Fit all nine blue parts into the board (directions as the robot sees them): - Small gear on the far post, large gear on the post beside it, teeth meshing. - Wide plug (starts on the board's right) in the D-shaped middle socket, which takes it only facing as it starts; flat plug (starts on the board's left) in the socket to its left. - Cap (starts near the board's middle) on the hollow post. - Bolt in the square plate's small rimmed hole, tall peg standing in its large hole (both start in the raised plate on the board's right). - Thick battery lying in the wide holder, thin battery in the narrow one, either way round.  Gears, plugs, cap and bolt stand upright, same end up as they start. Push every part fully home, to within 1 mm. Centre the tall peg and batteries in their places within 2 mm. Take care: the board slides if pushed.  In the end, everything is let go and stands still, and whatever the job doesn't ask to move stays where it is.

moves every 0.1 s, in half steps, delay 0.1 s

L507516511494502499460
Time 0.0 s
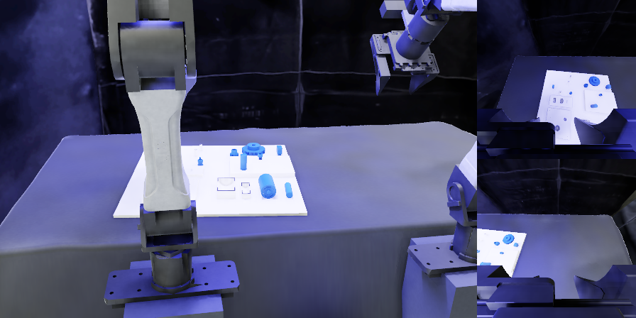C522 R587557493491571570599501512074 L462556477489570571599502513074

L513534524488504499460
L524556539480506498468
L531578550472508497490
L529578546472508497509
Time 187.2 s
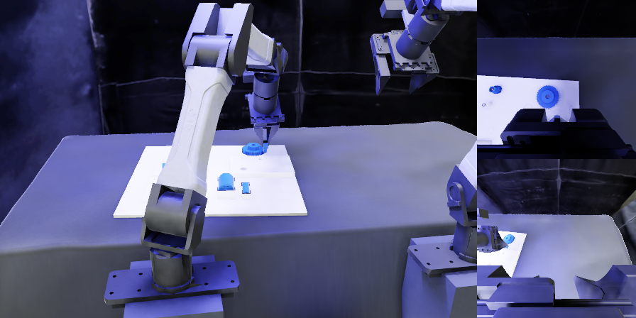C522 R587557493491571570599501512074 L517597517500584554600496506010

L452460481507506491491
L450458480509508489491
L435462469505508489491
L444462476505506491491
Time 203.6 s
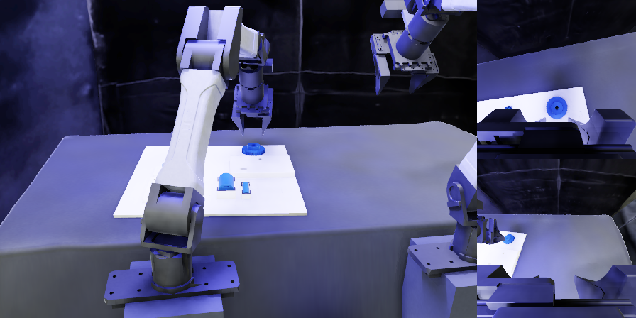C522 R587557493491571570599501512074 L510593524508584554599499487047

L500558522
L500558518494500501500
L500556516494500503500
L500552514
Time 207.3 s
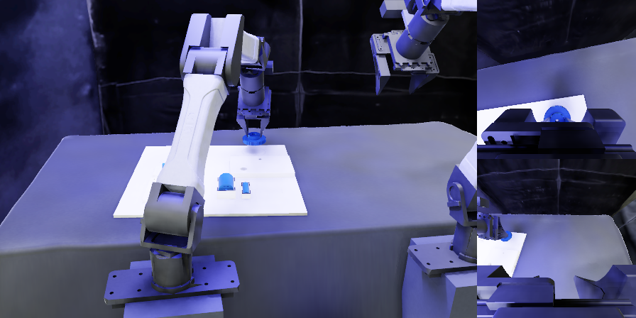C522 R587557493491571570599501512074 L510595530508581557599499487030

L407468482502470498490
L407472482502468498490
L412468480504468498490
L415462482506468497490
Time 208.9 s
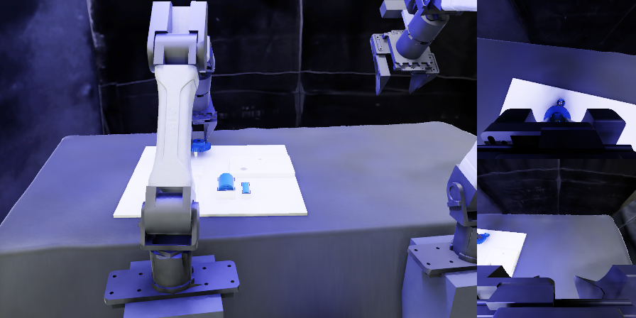C522 R587557493491571570599501512074 L474597523489585551597500522030

L486480496508490499490
L487480494506490501490
L489480495506490501490
L489480495506492501490
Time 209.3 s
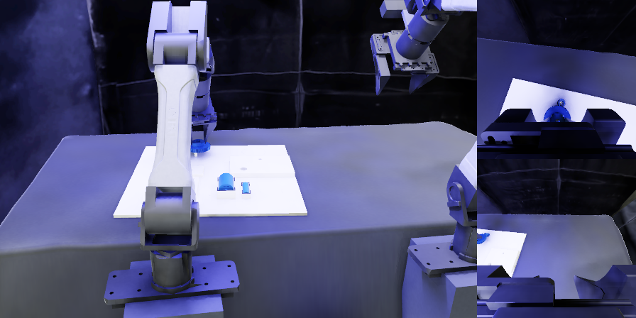C522 R587557493491571570599501512074 L474598523488585552597499523030

L489480495506492501490
L489480495506492501490
L491480495504492500490
L494480499504494500490
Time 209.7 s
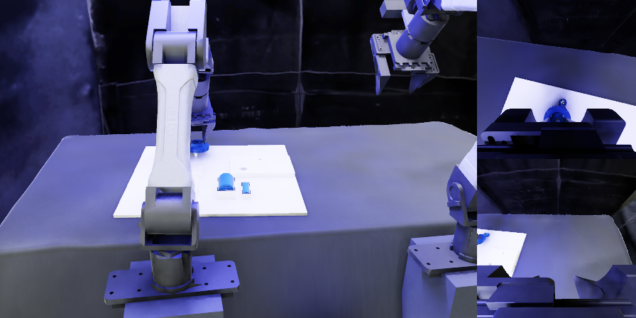C522 R587557493491571570599501512074 L473598522487584552597499525030

L502482502
L506486501
L506494501
L506500501
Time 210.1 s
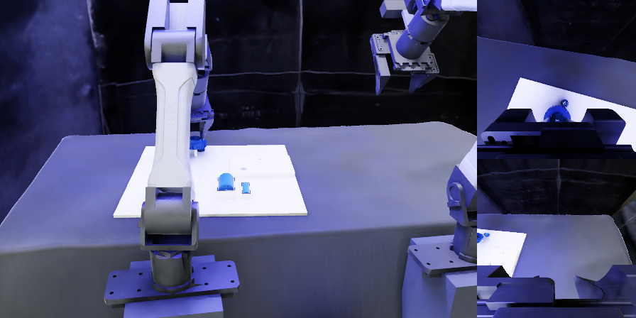C522 R587557493491571570599501512074 L472595522485583554596499528030

L504502498
hold
L506506499
L508512497496504500490
L508512497
L509516495
L509520495494504499490
L509526495492502499490
L509530495492504499490
L509528495492504499490
L509528495492504499490
L507528495492502499490
L509528495492504499490
L509528495492504499490
L507528495492502499490
L507528495492502499490
L507524495494502499490
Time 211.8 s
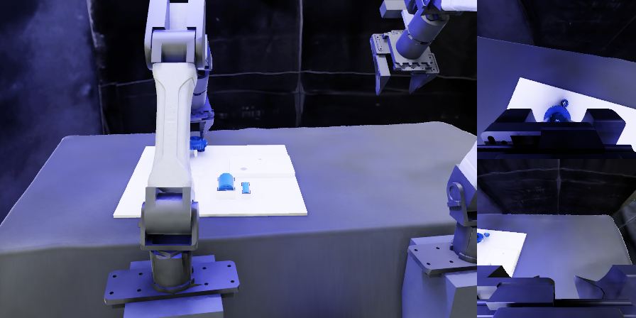C522 R587557493491571570599501512074 L472596522485583553596499528030

L506514497
L504504496
hold
hold
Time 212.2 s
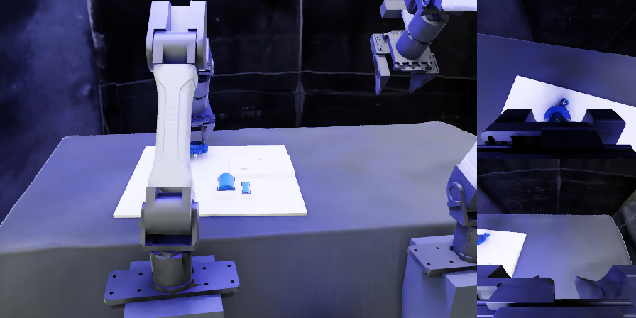C522 R587557493491571570599501512074 L473599522485584552596500527030

hold
L500506498
L500512498
L500518498
L500524498498500500490
L500524498
L500528498
L500530498
L502528498
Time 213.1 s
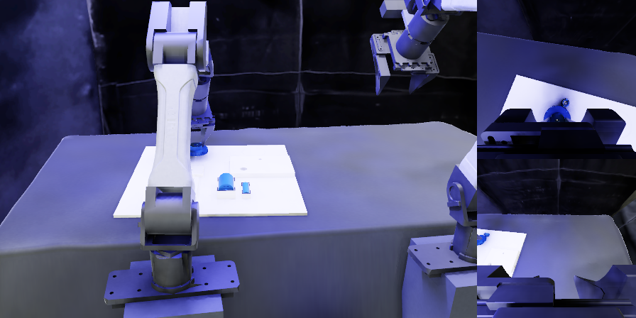C522 R587557493491571570599501512074 L472600522485584551596500527030

L502524498
L500520498
L500516498
L502516498
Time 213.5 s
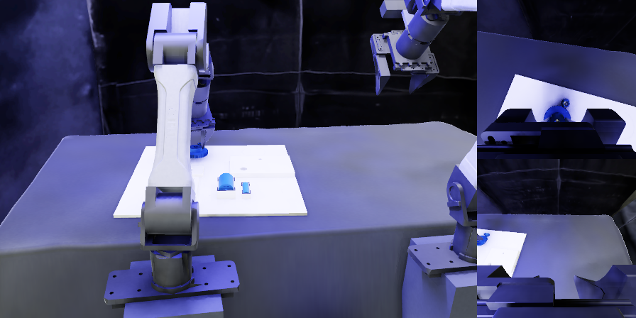C522 R587557493491571570599501512074 L472601522485584551596500527030

L502514498
L502510498
L502504498
L500504498
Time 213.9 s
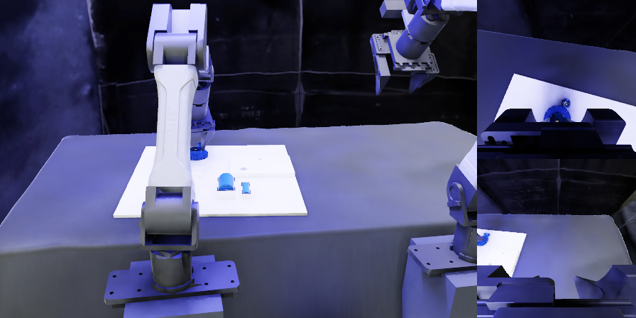C522 R587557493491571570599501512074 L472603522485585551596500527030

L502504498
L502504498
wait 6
L500502498498502500515
L500502498498502500515
L500502498498502500514
L496500498
L492500497
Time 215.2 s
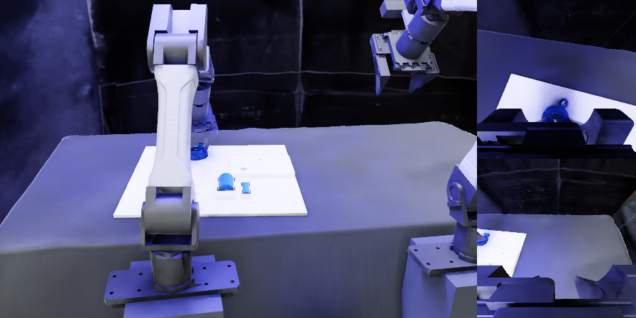C522 R587557493491571570599501512074 L473603522487585552597499526044

L494500497
L494500497
L494500497
L496482500504498500500
L496462504508498501500
L495442506512498501500
L497422508516498502500
L495410508520498500500
L495398509522498500500
L480392498522498500500
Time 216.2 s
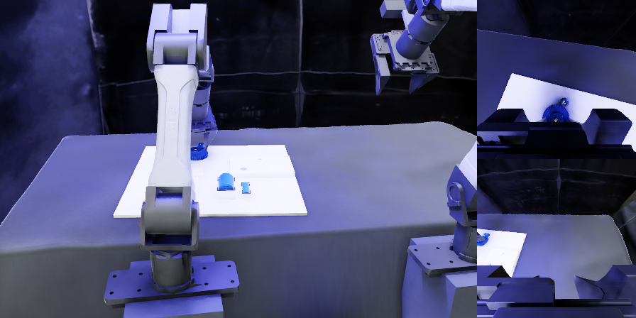C522 R587557493491571570599501512074 L473602521487585551597499526042

L465392488520496502500
L449394470518496502500
L432398460516496502500
L432404460514496502500
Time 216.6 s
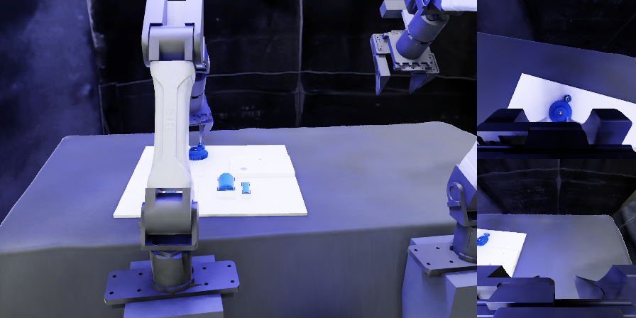C522 R587557493491571570599501512074 L469596518486584553596499528042

L434404458514498504500
L438404459514500504500
L445408456512502503500
L441408455512500503500
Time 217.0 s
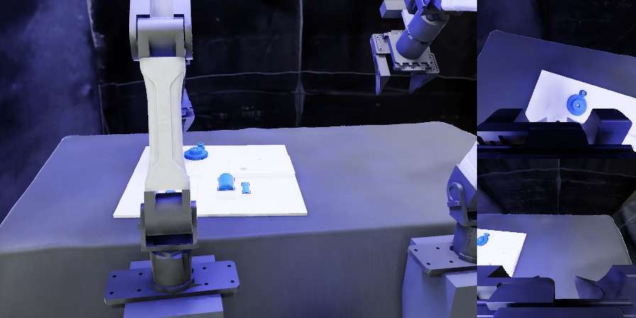C522 R587557493491571570599501512074 L459590510484584552595499531042

L437408451511500505500
L441414451511500505500
L447416452511502505500
L454420459511502505500
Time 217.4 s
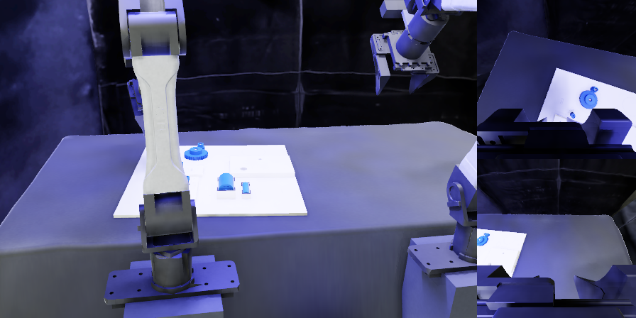C522 R587557493491571570599501512074 L449584502482585550594500534042

L462426464511502505500
L467430470511502505500
L473434475511504505500
L484440484513504506500
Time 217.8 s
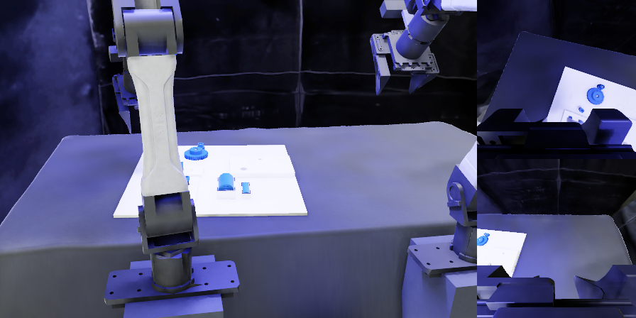C522 R587557493491571570599501512074 L442580497482585549594500535042

L485438486513504506500
L487438489515502506500
L483436486515502506500
L481436486515500506500
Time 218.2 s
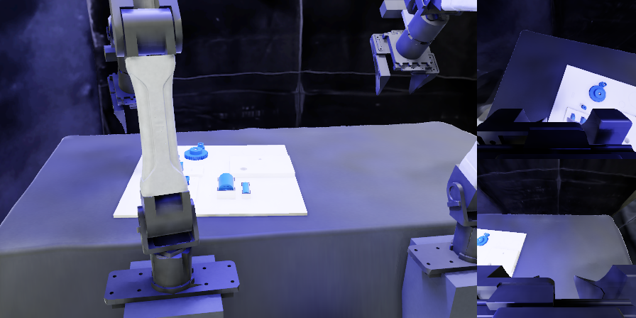C522 R587557493491571570599501512074 L441580495483586549594500534042

L481436486513500506500
L481438488513500506500
L487440490513502506500
L490438497517502508500
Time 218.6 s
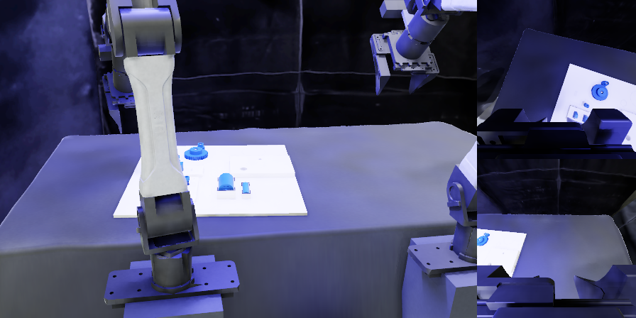C522 R587557493491571570599501512074 L439579493483586548594500535042

L494436501517502508500
L494436503517502508500
L494438503517502508500
L494438503517502508500
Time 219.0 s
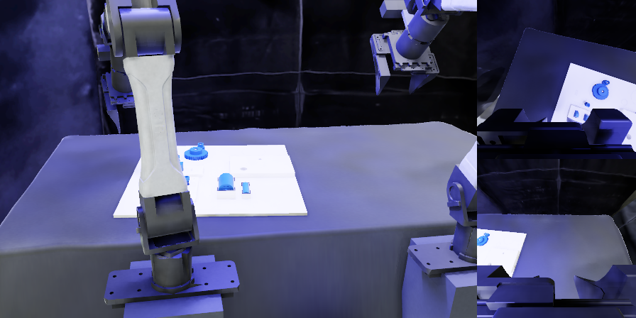C522 R587557493491571570599501512074 L438578492483586548594500534042

L494442503517500506500
L493456505513500506500
L495476506508500503500
L495494508
